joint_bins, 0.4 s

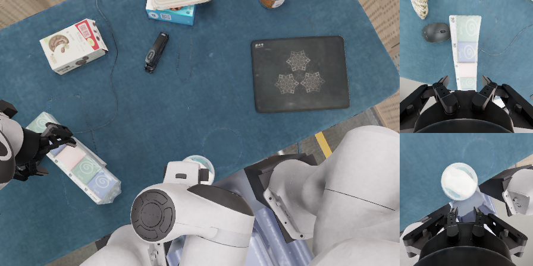R joints 49 -21 28 -169 25 139 35, 67 21 99, -15 -12 -98, -42 -89 17, 42. L joints 25 -22 -17 -162 -12 126 -51, 295 286 148, -21 -9 -97, 41 -91 -1, 85. Camera 156 -29 799, 10 -3 -99, -37 -93 -1

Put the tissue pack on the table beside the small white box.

127 127 129 128 129 128 127 126 130 128 125 129 127 127 128 255
